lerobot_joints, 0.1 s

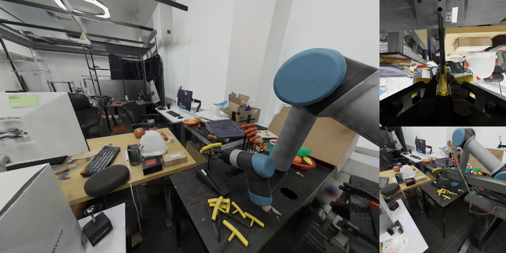R joints -185 -28 113 -244 -96 186, 683 46 193, 92 -19 -35, 23 97 7, 12. Camera 332 527 568, 71 -61 -36, -65 -76 1
{"j1.pos": -185.1, "j2.pos": -28.5, "j3.pos": 112.9, "j4.pos": -244.0, "j5.pos": -96.3, "j6.pos": 186.4, "grip.pos": 14}

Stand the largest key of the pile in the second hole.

{"j1.pos": -184.8, "j2.pos": -27.4, "j3.pos": 112.3, "j4.pos": -244.0, "j5.pos": -96.5, "j6.pos": 186.6, "grip.pos": 0}
